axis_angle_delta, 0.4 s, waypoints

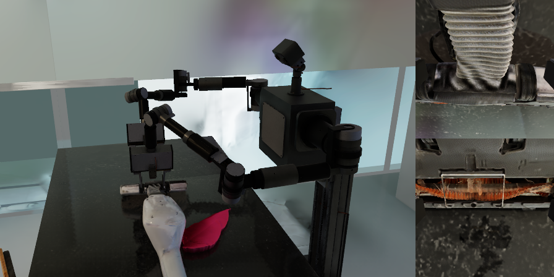R 661 -90 124, 3 50 -87, 100 -7 0, 82. L 664 68 104, -2 -29 -96, 100 -6 -1, 75. Base. Head 0 40. Camera 827 1521 812, -24 -91 -34, -97 25 0

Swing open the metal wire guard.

right rotation: -0.08 0.68 -0.73 0.1
left position: -0.1 -1.0 -3.3; rotation: 0.50 0.84 -0.20 0.1; gripper: 6.8
base: 0.0 0.0 0.0
